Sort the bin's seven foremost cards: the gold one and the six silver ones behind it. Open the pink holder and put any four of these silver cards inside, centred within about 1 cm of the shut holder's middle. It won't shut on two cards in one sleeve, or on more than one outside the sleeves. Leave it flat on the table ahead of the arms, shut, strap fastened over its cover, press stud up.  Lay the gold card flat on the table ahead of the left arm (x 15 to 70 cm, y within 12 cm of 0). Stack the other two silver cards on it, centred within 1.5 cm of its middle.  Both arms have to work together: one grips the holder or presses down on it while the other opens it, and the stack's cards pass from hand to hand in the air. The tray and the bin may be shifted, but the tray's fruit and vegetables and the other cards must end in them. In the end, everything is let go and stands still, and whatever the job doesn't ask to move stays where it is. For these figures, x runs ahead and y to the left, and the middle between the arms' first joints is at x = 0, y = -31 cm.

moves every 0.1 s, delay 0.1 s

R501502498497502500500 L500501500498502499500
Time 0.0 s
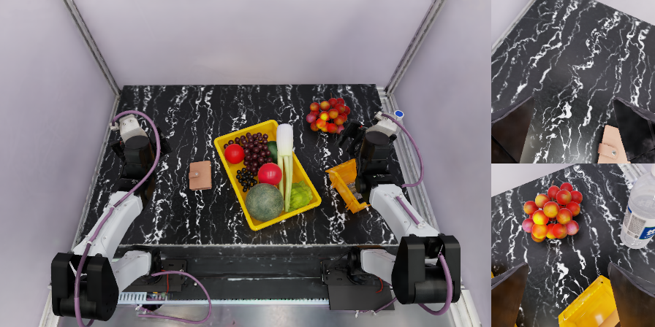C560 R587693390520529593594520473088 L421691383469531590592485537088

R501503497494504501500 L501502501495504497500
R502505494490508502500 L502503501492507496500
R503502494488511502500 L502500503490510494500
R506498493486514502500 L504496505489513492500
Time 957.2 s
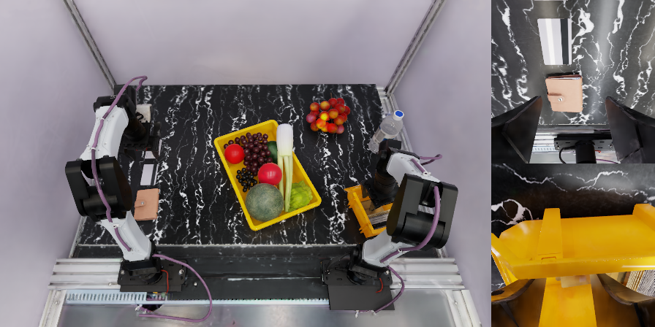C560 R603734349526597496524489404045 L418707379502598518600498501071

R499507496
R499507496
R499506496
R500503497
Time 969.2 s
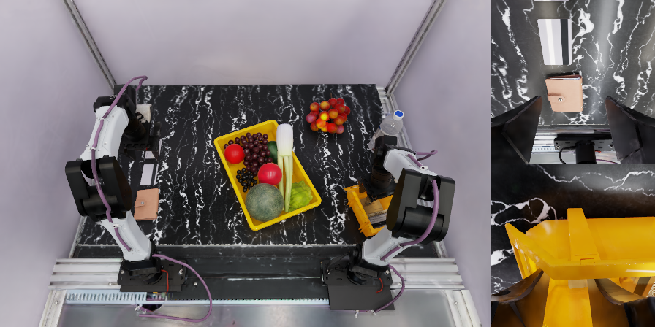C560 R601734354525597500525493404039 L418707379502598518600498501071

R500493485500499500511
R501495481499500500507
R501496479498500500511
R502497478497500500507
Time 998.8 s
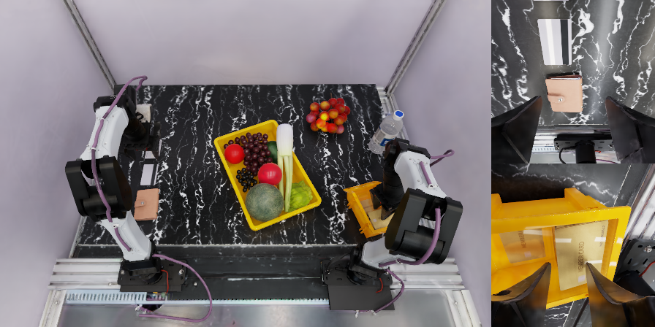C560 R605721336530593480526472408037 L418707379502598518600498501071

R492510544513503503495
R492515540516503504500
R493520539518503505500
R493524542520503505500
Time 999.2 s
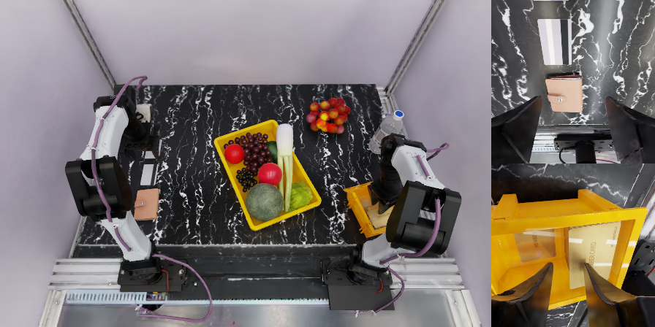C560 R604721339531593480527471408033 L418707379502598518600498501071

R493524541519503505500
R493524542519503505500
R493524542517503505500
R493524542517503505500
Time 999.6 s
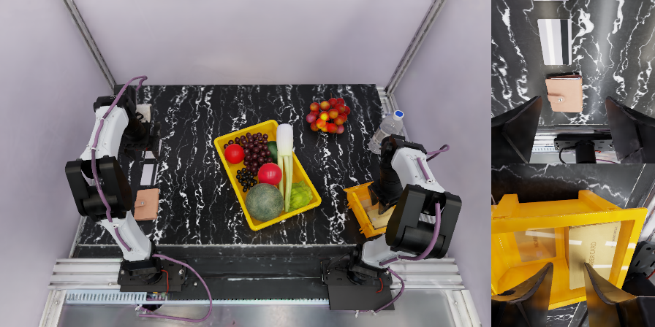C560 R604721339531593482528473408033 L418707379502598518600498501071

R493524542517503505500
R493524542517503505500
R493524542517503505500
R493524542517503506500
R493524542517503506500
R493524542517503505500
R492524542517503505500
R493524542517503505500
R493524542517504506500
R493524542517504506500
R493524542517503505500
R500500500500500500500
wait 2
R499502503
R499502504
R499500504502502501500
R499498504502503501500
R499496504502504502500
R499494505502505502500
R499494506503504502500
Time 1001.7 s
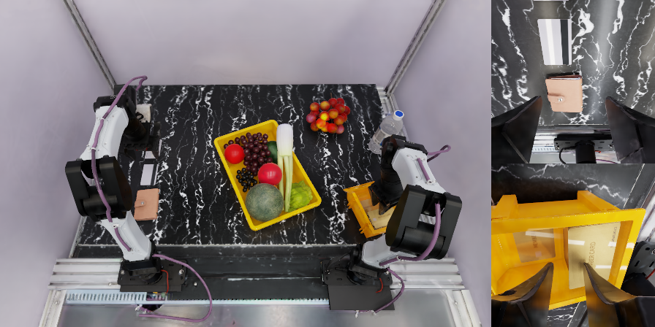C560 R605721339531593482527473408032 L418707379502598518600498501071

R497494507503503502500
R497494507502503502500
R497495507502503502500
R497495507502502502500
R497495507503502502500
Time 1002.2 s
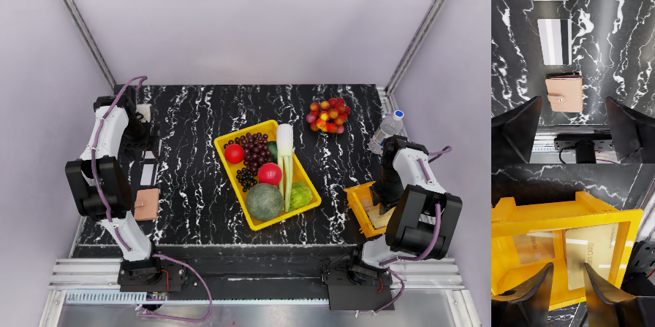C560 R605721339531593482526473407032 L418707379502598518600498501071

R497495507502502502500
R498497504
R498498502
hold
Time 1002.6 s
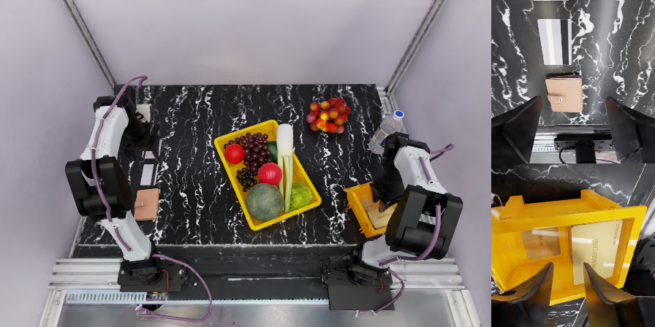C560 R605720340530594484524476406032 L418707379502598518600498501071

hold
hold
hold
hold
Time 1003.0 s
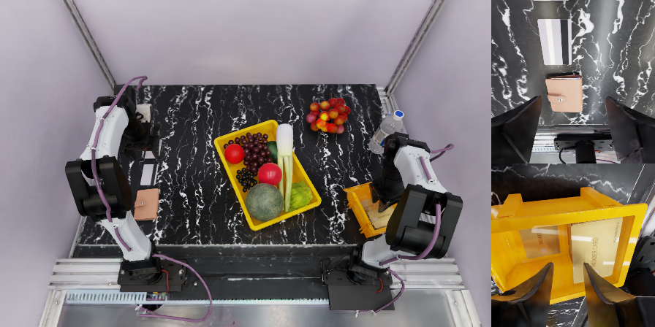C560 R604720340529594483524476406032 L418707379502598518600498501071

hold
R499499508503499500500
R497499516505498500500
R494499525508498501500
R493500530510499501500
R493507528513499502507
R495514523514499502507
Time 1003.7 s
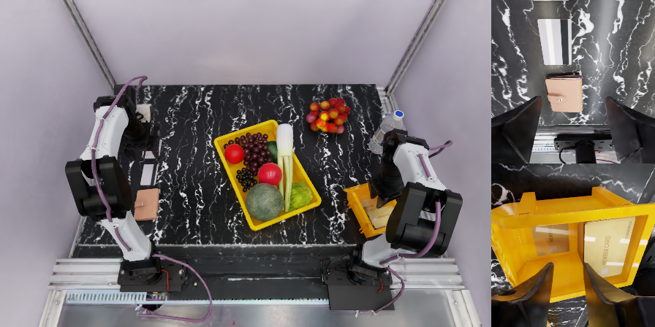C560 R603719344528595487525480405032 L418707379502598518600498501071

R497520517514499502509
R497524510512499502505
R497522508511499502505
R500519510511499501500
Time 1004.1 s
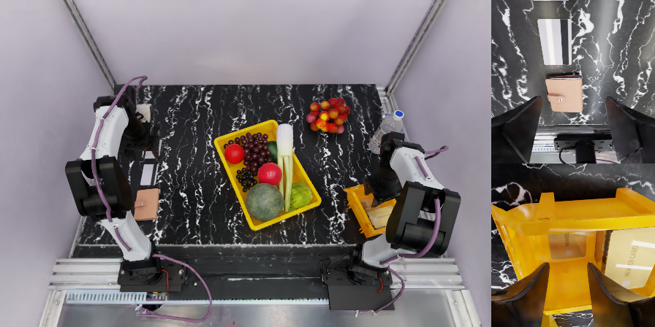C560 R601725348525597494525488404042 L418707379502598518600498501071

R501518509509499500500
R501517508508498499500
R501512506506498499500
R501508504505498499500
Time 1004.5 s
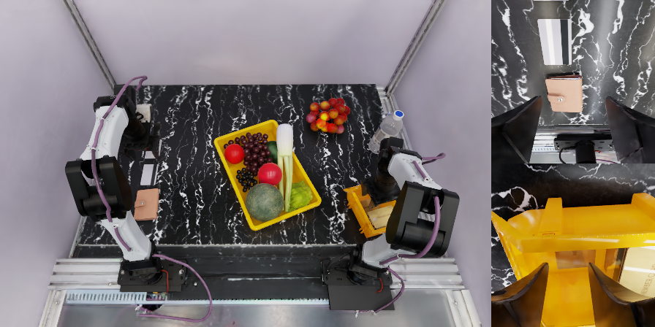C560 R601730349524597500524494403043 L418707379502598518600498501071

R501505503504498499500
R501505501503498500500
R500504499
R500504499
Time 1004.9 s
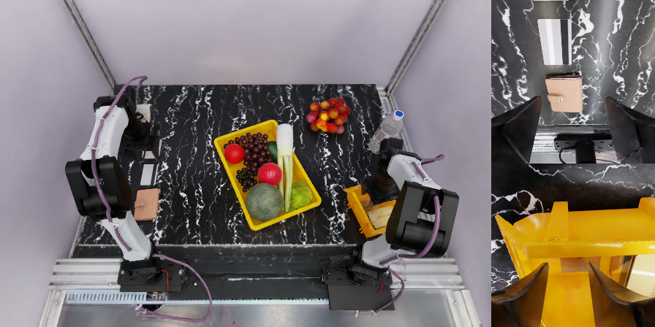C560 R601731350524597502525496403043 L418707379502598518600498501071

R500503499
hold
R501498502
R501498501
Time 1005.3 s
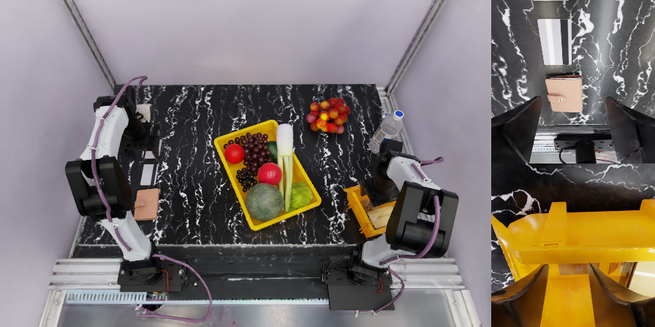C560 R601732350524597503526497403043 L418707379502598518600498501071

hold
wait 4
R500505499
R500509500498501500500
R500513500
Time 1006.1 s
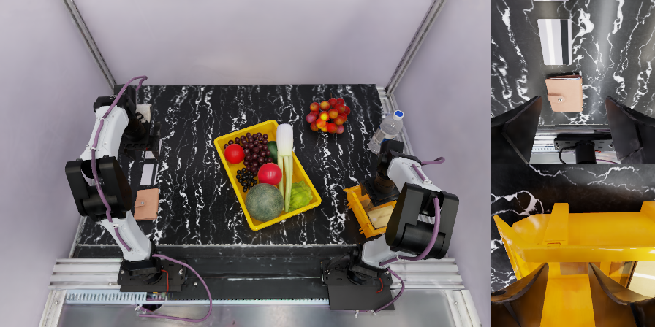C560 R602732350524597504526498404043 L418707379502598518600498501071

R500515502
R500515501
R500513501
R500510502
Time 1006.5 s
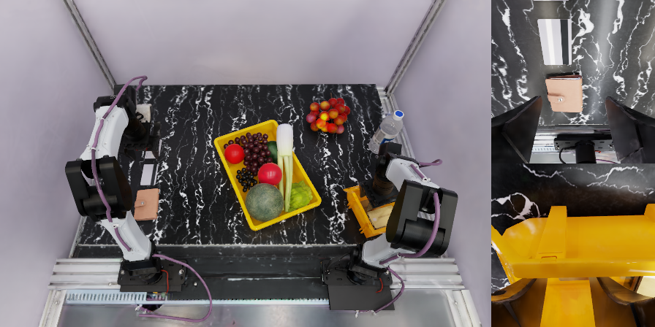C560 R601735350524597503526497404043 L418707379502598518600498501071

R500510502
R500509501
R500507500
R500505500
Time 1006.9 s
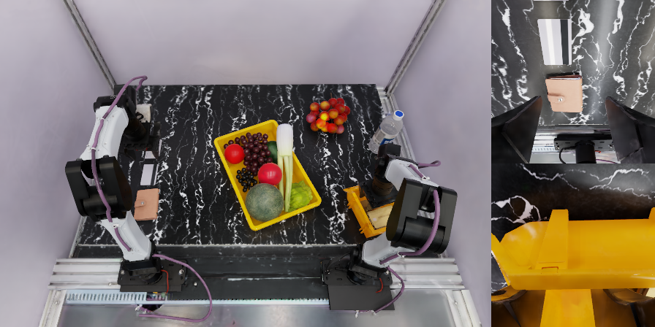C560 R602736350524597504526498404043 L418707379502598518600498501071

R500505500
R500505500
R500505500
R500504500
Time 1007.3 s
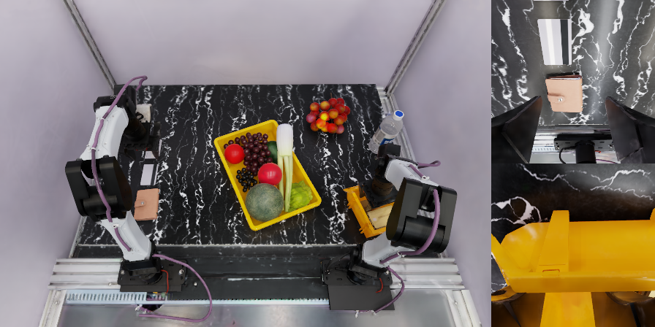C560 R602737350524597504526498404043 L418707379502598518600498501071

R500503500
R500503500
R500503500
R500503500
R500503500
R500503500
R500503500
R500503500
R500503500
R500503500
R500503500
R500503501
R500503502
R499503502
R500503503499501500495
R500503503499501500495
R500503504499501500493
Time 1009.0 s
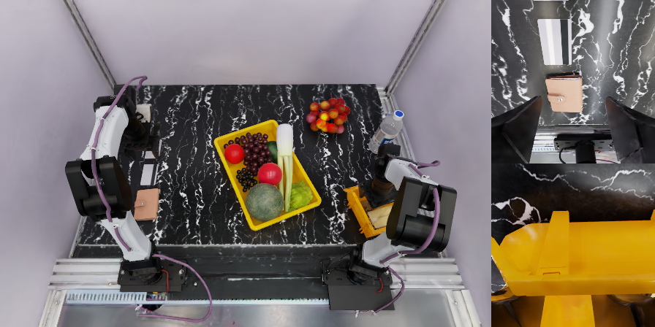C560 R602737350524597504526497404041 L418707379502598518600498501071

R499503504
R499503504499501499495
R499503504
R499503504500501499495
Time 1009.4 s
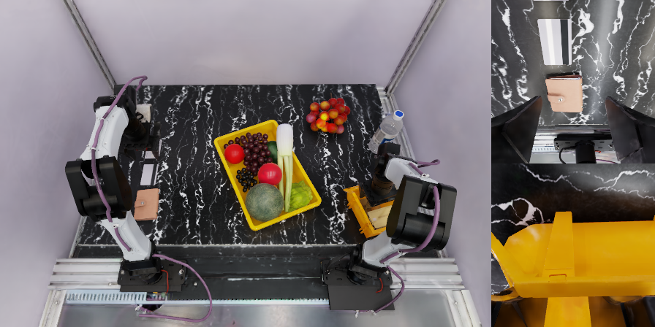C560 R602737351523597503526497404035 L418707379502598518600498501071

R499503504
R499503504
R499503504
R500503503
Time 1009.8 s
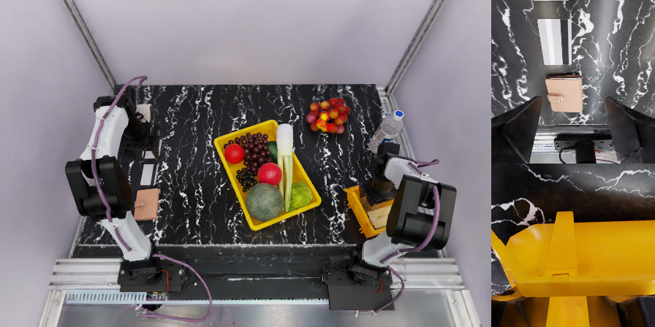C560 R601737351524597503526497403033 L418707379502598518600498501071

R500503503
R500503503
R500503503
R500503503
R500503503
R500503503
R500503503
R500503503
R500503503
R500503503
R500503503
R500503503
R500499502
R500495501
R500491499501500500506
R500487498501500500506
R500483496501500500513
R500480495502500500509
R500480496503500500511
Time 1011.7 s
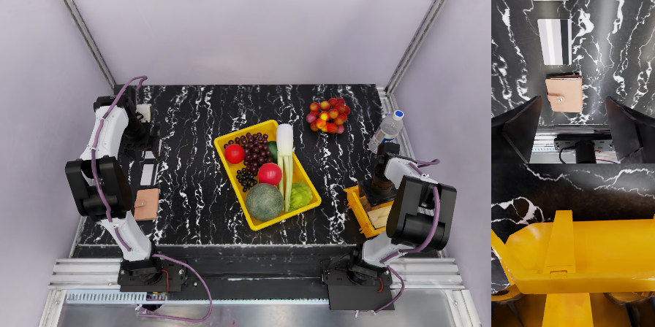C560 R601736350523597503526497403045 L418707379502598518600498501071

R501482497503500500505
R501487498502500500508
R501490497501500500505
R500490497501499500509
